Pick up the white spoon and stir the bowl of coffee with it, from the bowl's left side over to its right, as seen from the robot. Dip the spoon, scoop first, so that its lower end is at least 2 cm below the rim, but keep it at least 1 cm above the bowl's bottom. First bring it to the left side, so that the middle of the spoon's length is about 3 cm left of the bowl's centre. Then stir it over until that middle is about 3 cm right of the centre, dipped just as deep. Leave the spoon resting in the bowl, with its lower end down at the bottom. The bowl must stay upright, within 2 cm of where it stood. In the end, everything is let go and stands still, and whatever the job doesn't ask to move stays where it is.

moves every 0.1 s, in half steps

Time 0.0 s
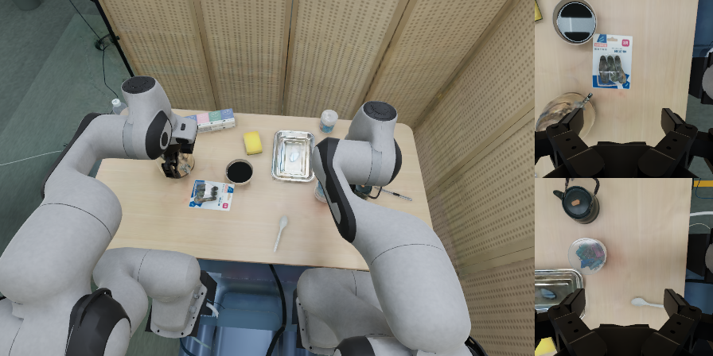C562 R562698350502600499490499401085e552612232 L437696362502600499494499400085e428612244

L523508489500492500460
L549514475502484498460
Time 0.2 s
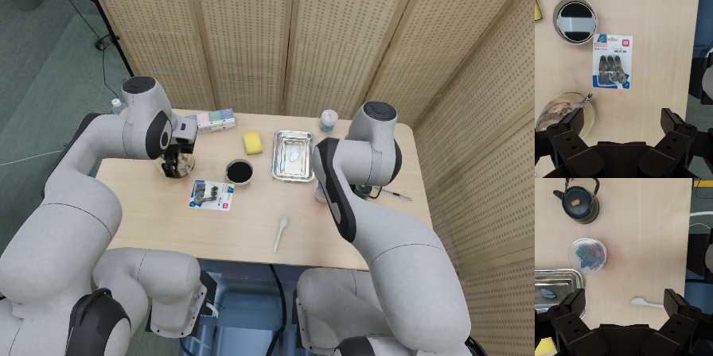C562 R562698350502600499490499401085e552612232 L437696362502600499496499400077e428612244

L572524462502476498460
L587532451504472498466
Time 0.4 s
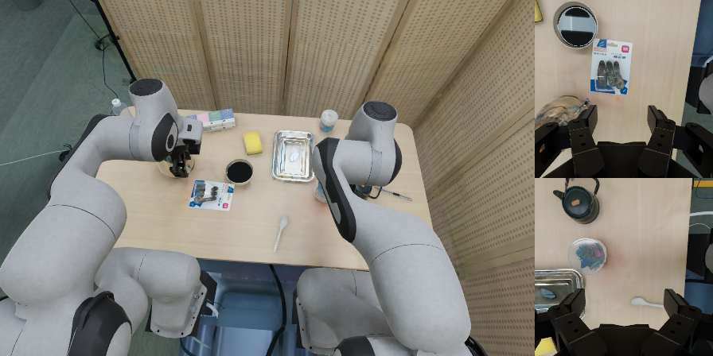C562 R562698350502600499490499401085e552612232 L443697360502600498501498400050e429612243

L591538445504470498480
L566530456506476498492
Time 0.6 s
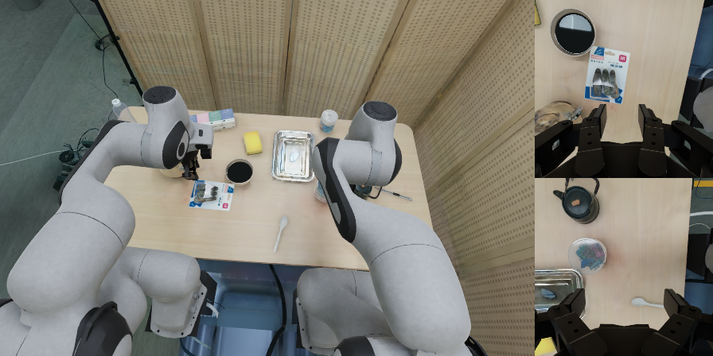C562 R562698350502600499490499401085e552612232 L450700357502600499508498400036e429613241

L560530457506476496500
L562534457506474496500
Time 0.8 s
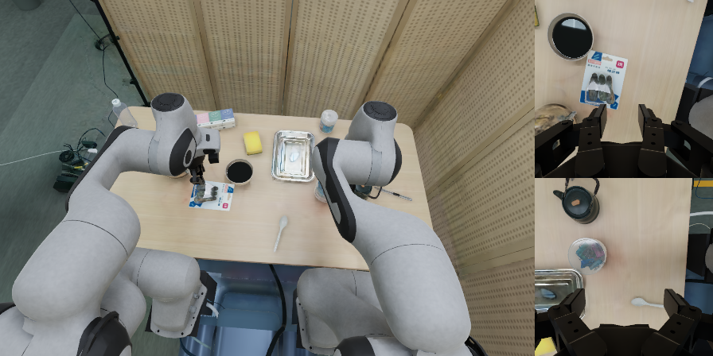C562 R562698350502600499490499401085e552612232 L454701354503600499513499401036e429615239

L571538452506472496500
L558532459506478498500
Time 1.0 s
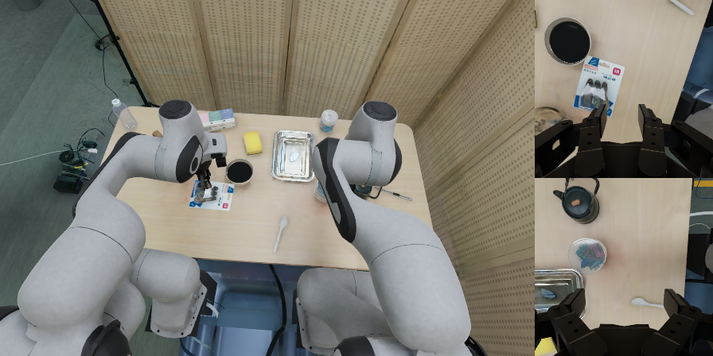C562 R562698350502600499490499401085e552612232 L458703352504600500518499402036e429615238

L558536459506478498500
L562538457506474498500
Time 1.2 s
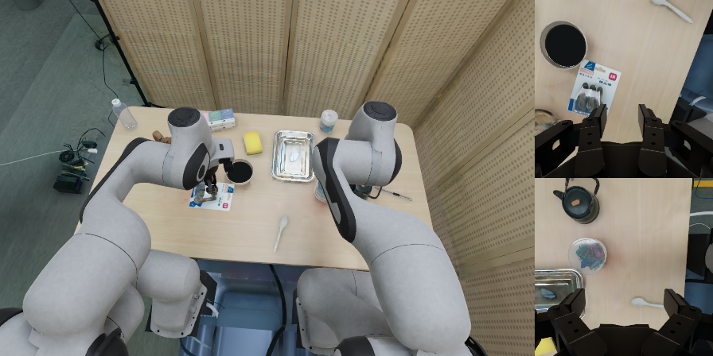C562 R562698350502600499490499401085e552612232 L462705350504600501523500403036e429616236

L570544454506470496500
L552536461506478498500
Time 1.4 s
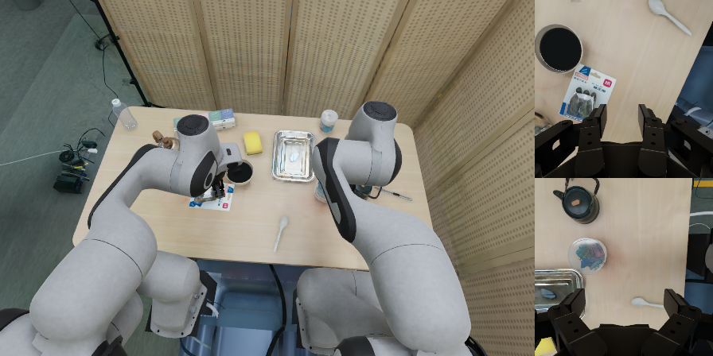C562 R562698350502600499490499401085e552612232 L469709346505600501530500405036e429617235

L552540461506478498500
L556542461506474498500
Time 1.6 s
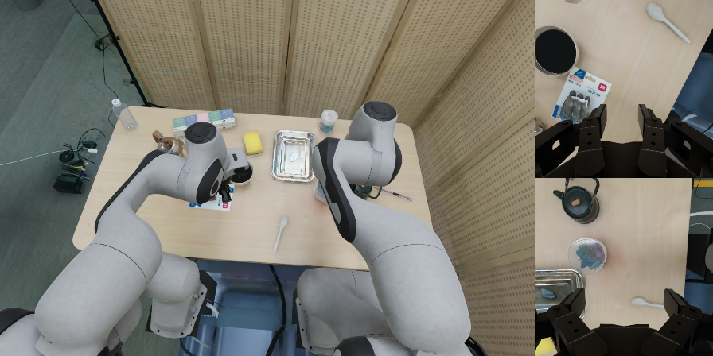C562 R562698350502600499490499401085e552612232 L472711345505600502533500406036e428617234

L564548456506470496500
L548540463504478498500
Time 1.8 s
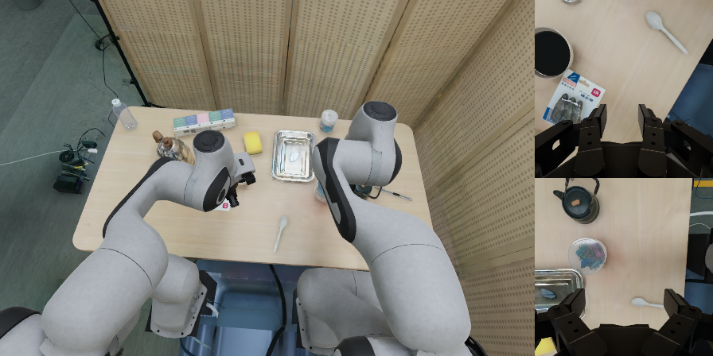C562 R562698350502600499490499401085e552612232 L477713342505600503540501408036e428618234

L548544463504478498500
L552548463504474498500e510506491
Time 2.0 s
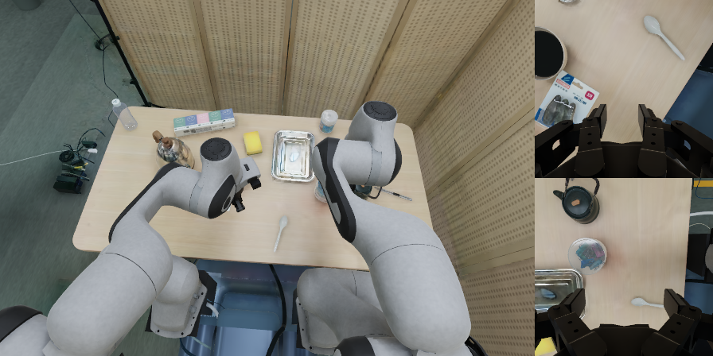C562 R562698350502600499490499401085e552612232 L482717339506600504545501411036e428618233

L562556461504470496500e516500499
L548548467502478498500
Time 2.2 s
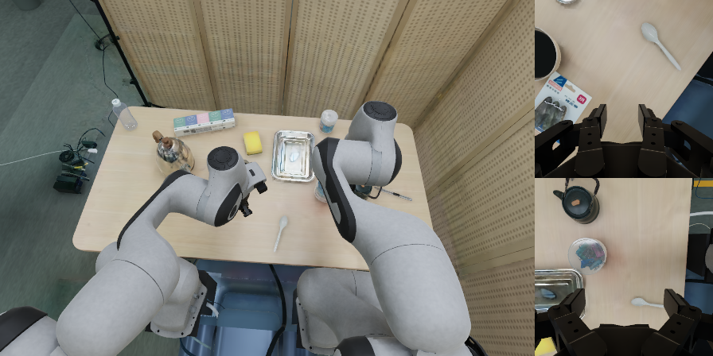C562 R562698350502600499490499401085e552612232 L485719337506600506550502413036e429619232

L548554469502476498500
L554558469500474498500
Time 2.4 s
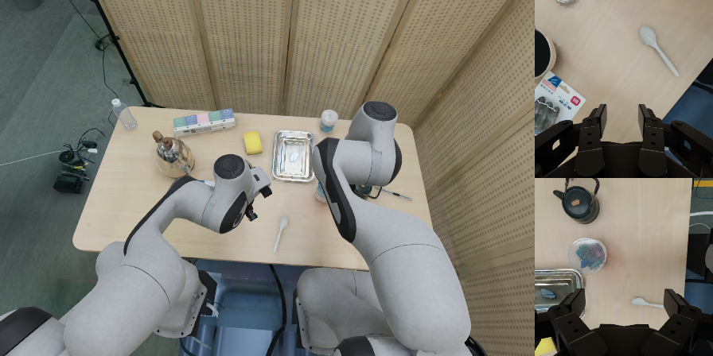C562 R562698350502600499490499401085e552612232 L490722334506599508556503417036e430619232

L566568462500470496500
L552558467498476498500
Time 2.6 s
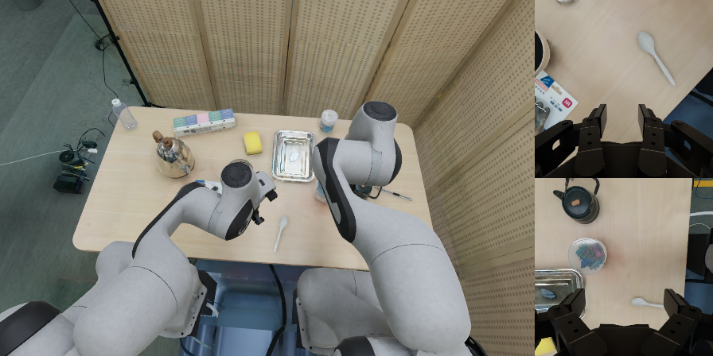C562 R562698350502600499490499401085e552612232 L494726332506599510561504421036e431618233

L554564467498476498500
L556566467498472496500
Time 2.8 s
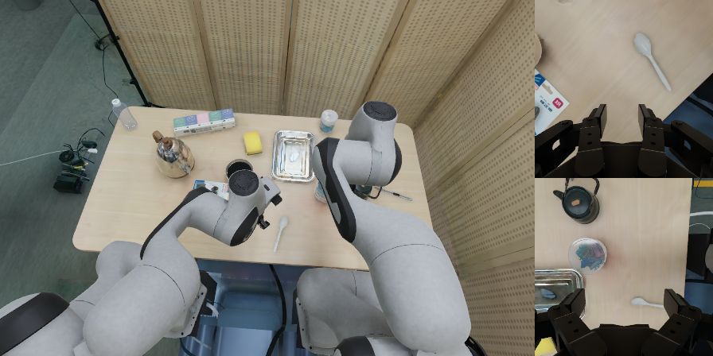C562 R562698350502600499490499401085e552612232 L497729330506599511566504425036e433617235

L566574464498468494500e555472555
L552560469496474496500e551478547
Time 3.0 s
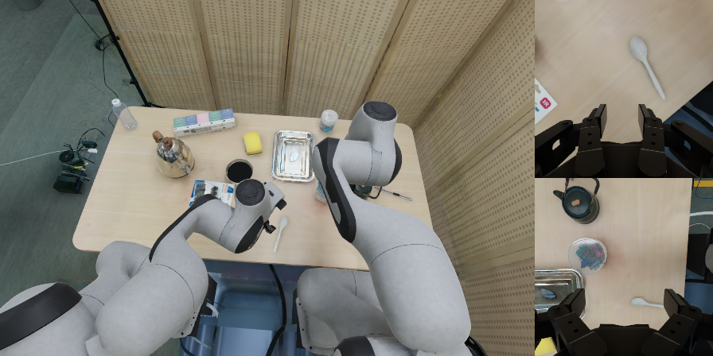C562 R562698350502600499490499401085e552612232 L501734328506599512571504429036e435615238

L553564473496472496500
L557566477496468496500
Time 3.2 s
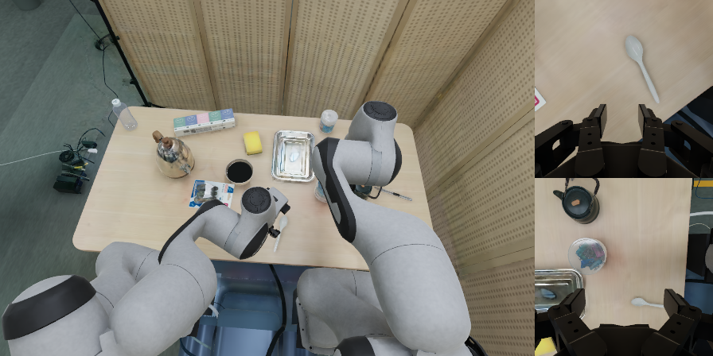C562 R562698350502600499490499401085e552612232 L504738326505599514575505434036e439614240

L561572477496464494500
L563580474494462492500
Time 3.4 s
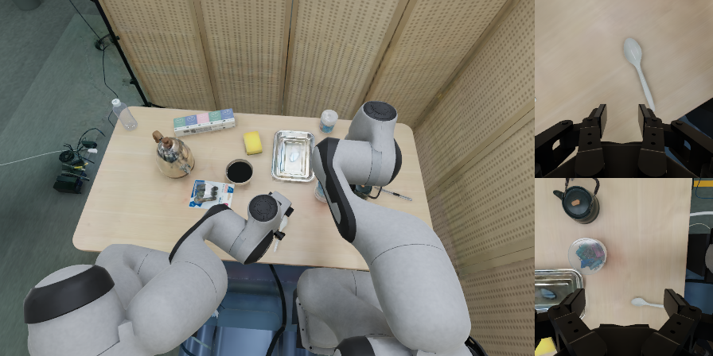C562 R562698350502600499490499401085e552612232 L507741325505599516579506439036e442614242

L559578475493462490500
L551570479491464490500e577484592
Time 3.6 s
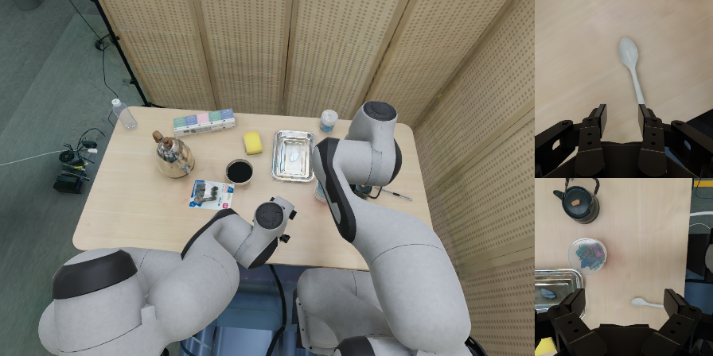C562 R562698350502600499490499401085e552612232 L510747324504598517584505446036e448612248

L541554482492472492500e562490575
L531544488494474492500
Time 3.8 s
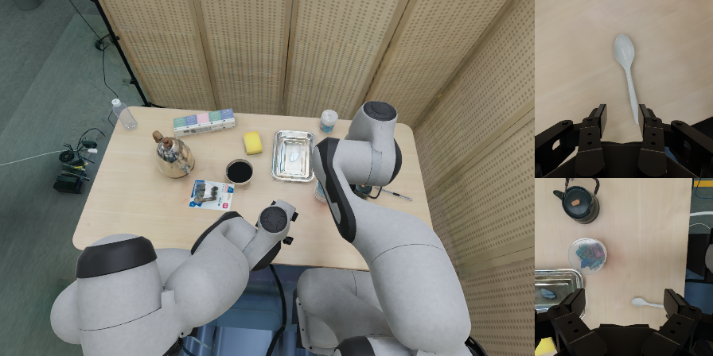C562 R562698350502600499490499401085e552612232 L513752322504599516589504454036e454612253

L526536493496476494500
L520532493496478494500
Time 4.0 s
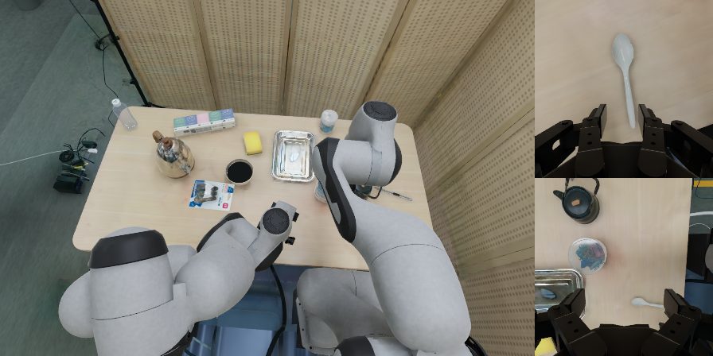C562 R562698350502600499490499401085e552612232 L515755322504599517591503459036e457612256

L516528493496482494500
L514524493496484494500
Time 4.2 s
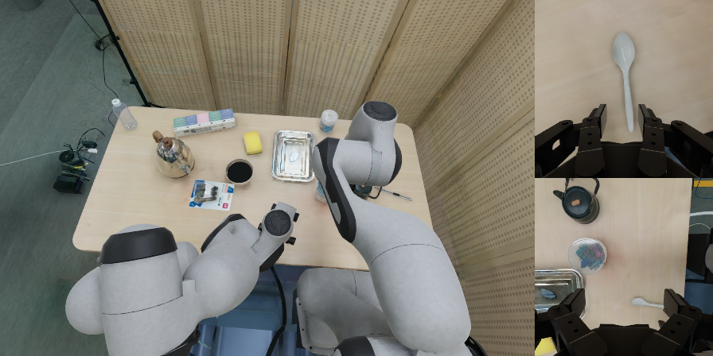C562 R562698350502600499490499401085e552612232 L515756323504598517592503461036e459613257

L514522493496484494500
L514522491496484494500e525508513
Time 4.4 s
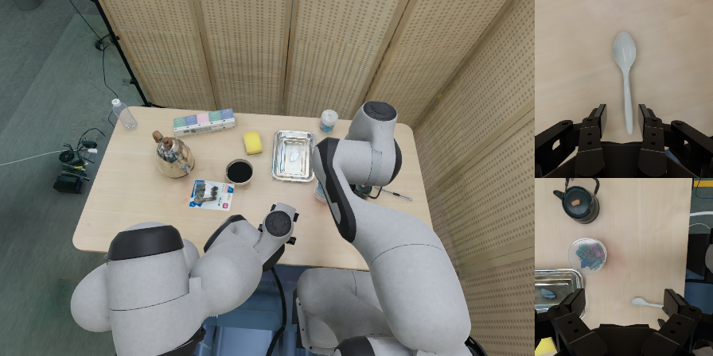C562 R562698350502600499490499401085e552612232 L515758323503598517593503464036e461613258

L514520491496484494500
L512514493498490494500
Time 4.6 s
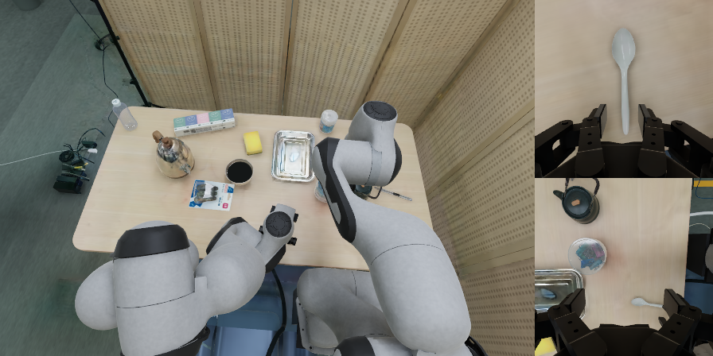C562 R562698350502600499490499401085e552612232 L516760322504599516595501468036e463614258

L508506498500494496500
L506502500
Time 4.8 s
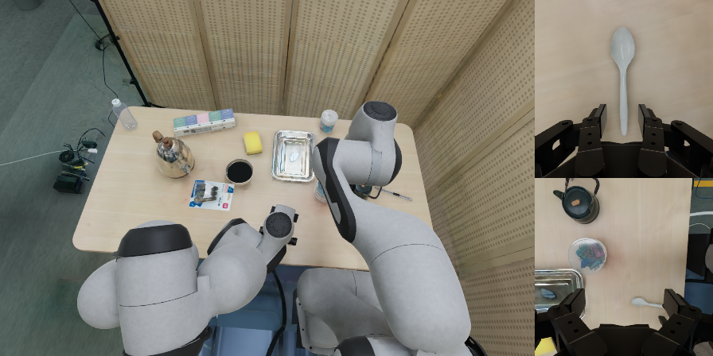C562 R562698350502600499490499401085e552612232 L517760322504599516595501469036e464614259

L504502500
L504502500
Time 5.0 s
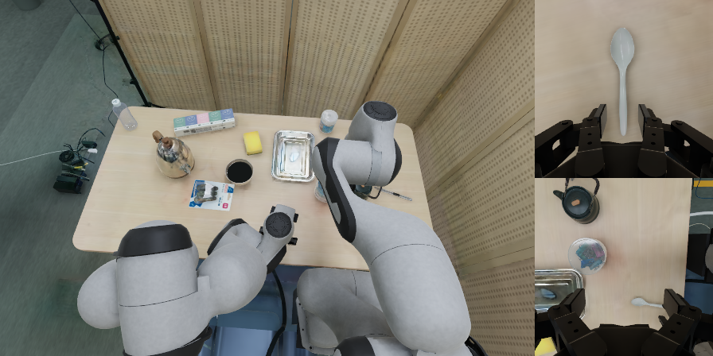C562 R562698350502600499490499401085e552612232 L517760322505599516595500470036e464614259

L504502500
hold
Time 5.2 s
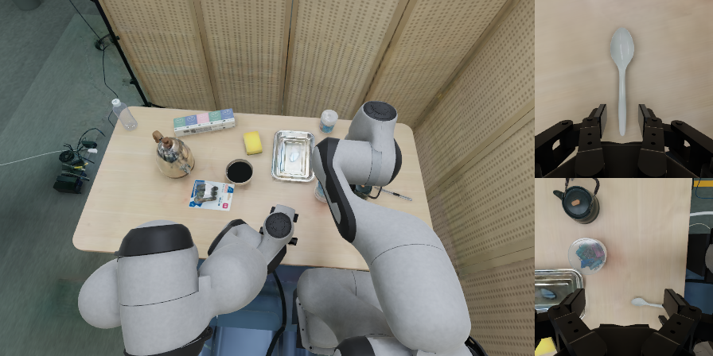C562 R562698350502600499490499401085e552612232 L517760322505599516595500470036e464614259

hold
hold
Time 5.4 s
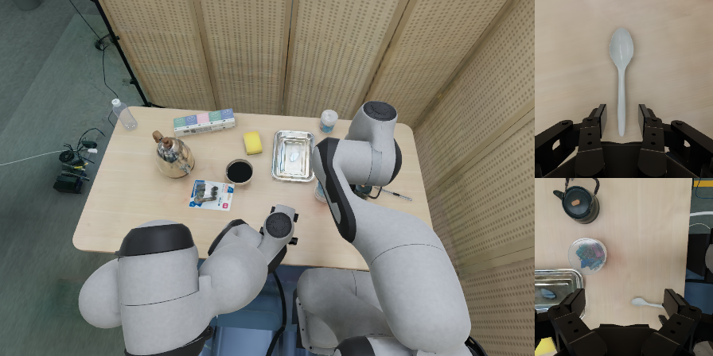C562 R562698350502600499490499401085e552612232 L517760322505599516596500470036e465614259

hold
hold
L503508510
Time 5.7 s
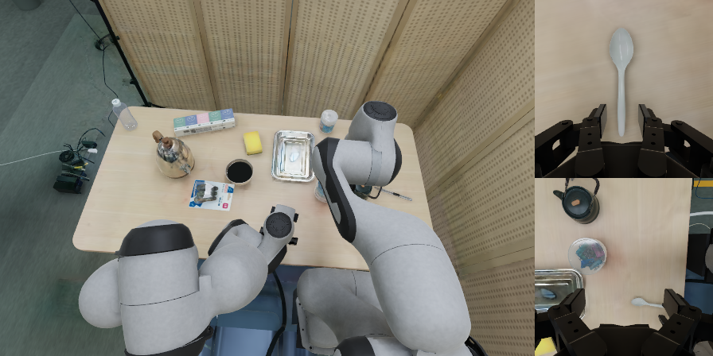C562 R562698350502600499490499401085e552612232 L517760322505599516596500471036e465614259

L503516520
L503516520
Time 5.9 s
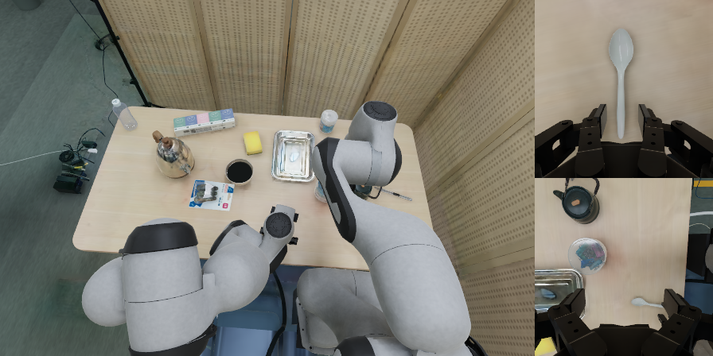C562 R562698350502600499490499401085e552612232 L518761323505599516596499471036e466615260

L503518524498500502495
L505516522500500502495
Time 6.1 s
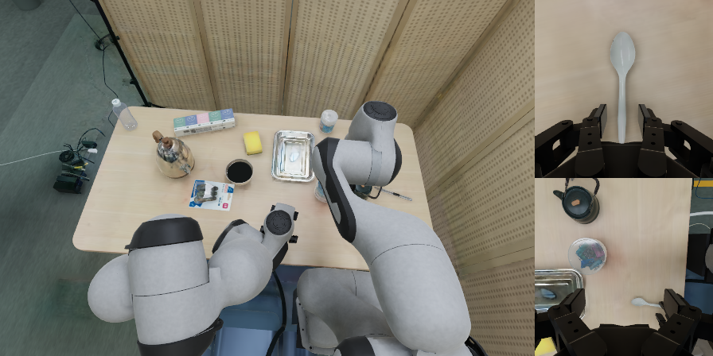C562 R562698350502600499490499401085e552612232 L518763324506599515596499472034e468615262

L505518520500502502495
L503518520
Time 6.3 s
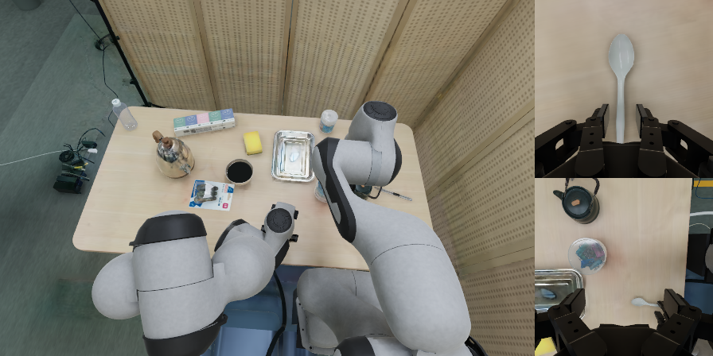C562 R562698350502600499490499401085e552612232 L518764325506599514596498472031e470615264

L501518520
L499520520
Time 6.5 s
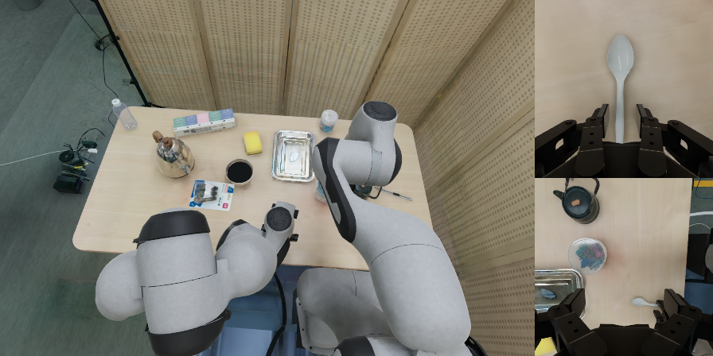C562 R562698350502600499490499401085e552612232 L519764326506599514596498472031e471616265

L499522518504502504500
L499522516506502504500
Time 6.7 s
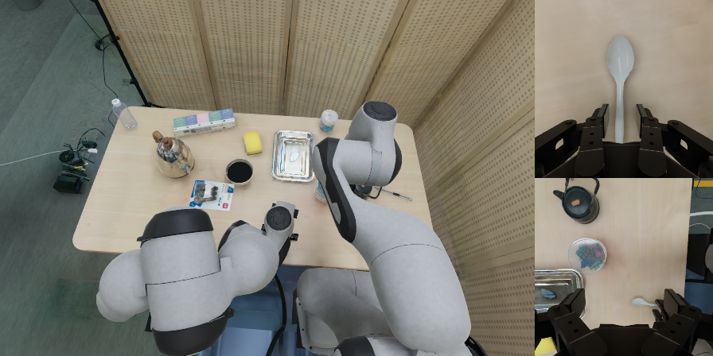C562 R562698350502600499490499401085e552612232 L519765326507599514596497472031e472616266

L497518514506502504500e529522480
L497512514504502506500
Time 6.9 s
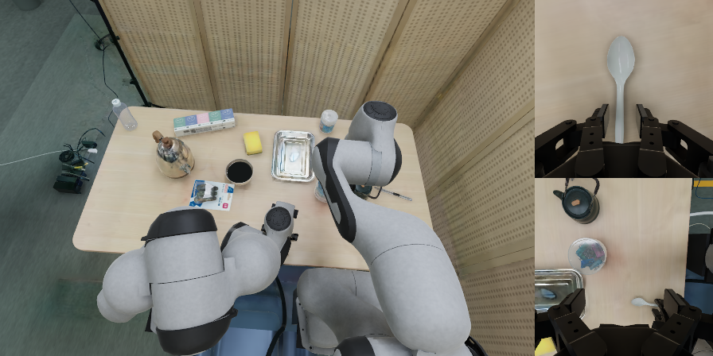C562 R562698350502600499490499401085e552612232 L519766326507599514596497472031e473617266

L497510512504504506500
L499508510504504506500
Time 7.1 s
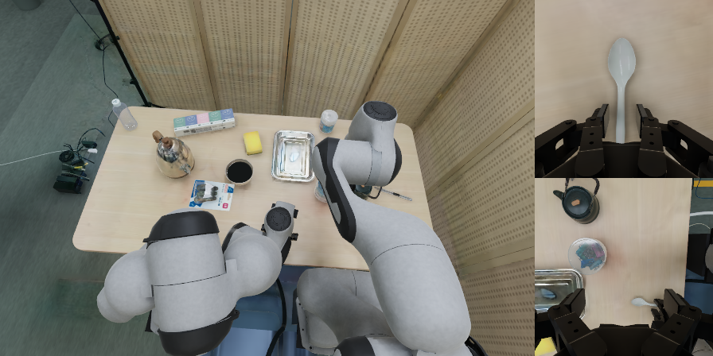C562 R562698350502600499490499401085e552612232 L519767327507599515596498472031e474617265

L498506508502504504500
L498506506
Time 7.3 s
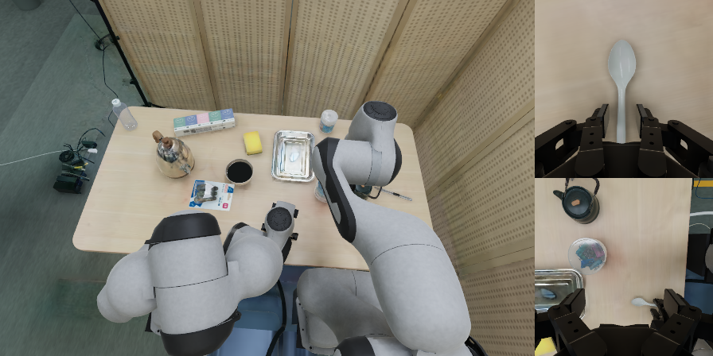C562 R562698350502600499490499401085e552612232 L519767328506599515596499471031e475618265

L498504502
hold
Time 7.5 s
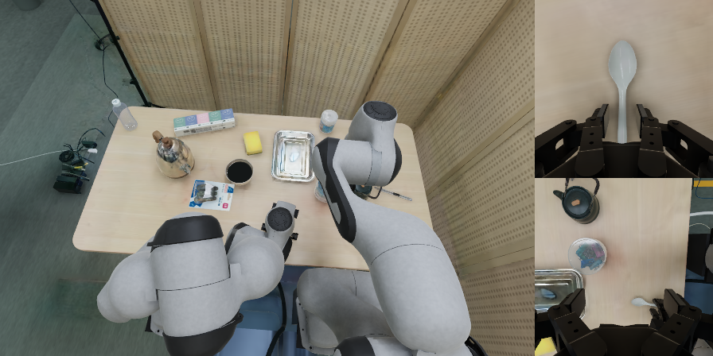C562 R562698350502600499490499401085e552612232 L519767328505599516596499471031e475619264

hold
hold
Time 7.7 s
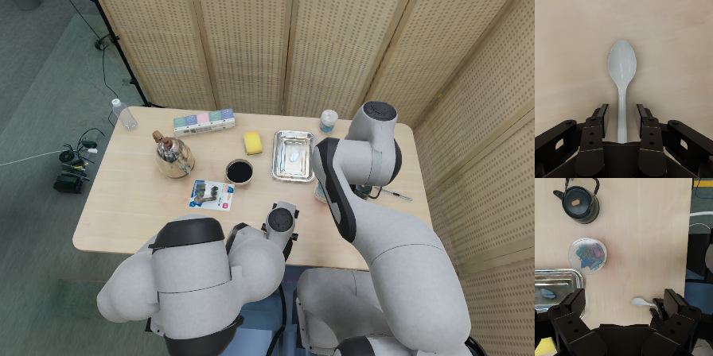C562 R562698350502600499490499401085e552612232 L519768328505599516596500470031e476619263

hold
hold
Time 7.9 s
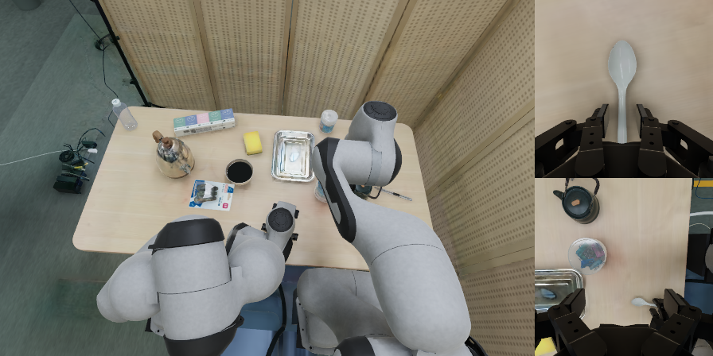C562 R562698350502600499490499401085e552612232 L519768328505599516596500470031e476619263

hold
hold
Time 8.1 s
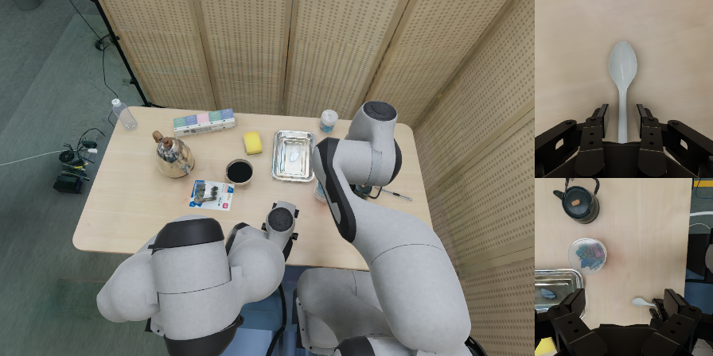C562 R562698350502600499490499401085e552612232 L519767328505599516596500471031e476619263

hold
hold
L500500498500500500469
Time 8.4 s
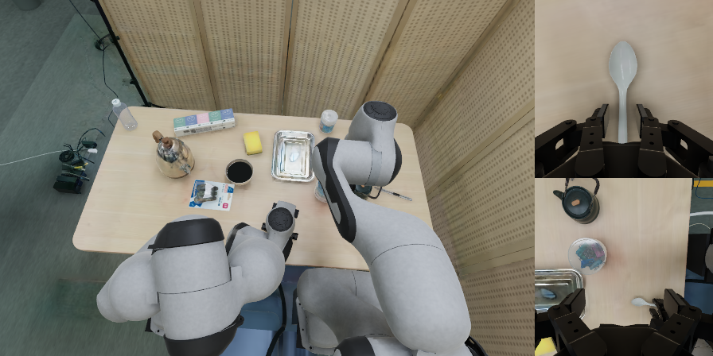C562 R562698350502600499490499401085e552612232 L519767328505599516596500471031e476619263

L500500498500500500469
L500500498500500500470
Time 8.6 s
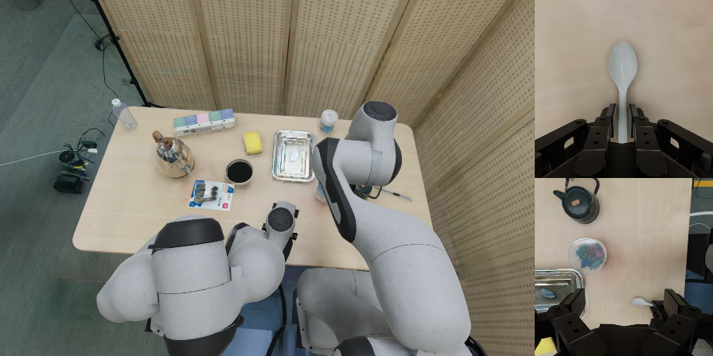C562 R562698350502600499490499401085e552612232 L519767328505599516596500471013e476619263

L500500498500500500484
L500500498500500500491
